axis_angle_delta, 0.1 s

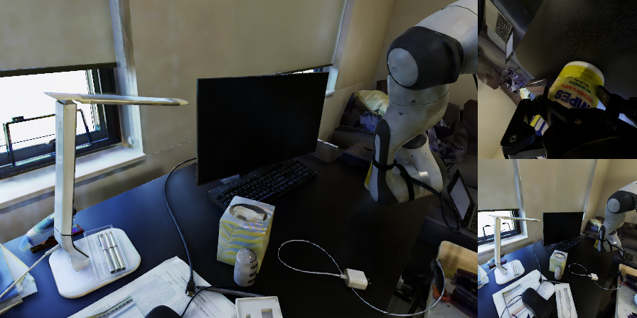R 520 314 75, 71 7 -70, -55 67 -49, 88. Camera -543 243 571, 73 51 -46, 60 -79 8

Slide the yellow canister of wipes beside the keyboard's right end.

position: 1.2 3.8 -0.7; rotation: 0.01 0.22 0.98 6.4; gripper: 8.8
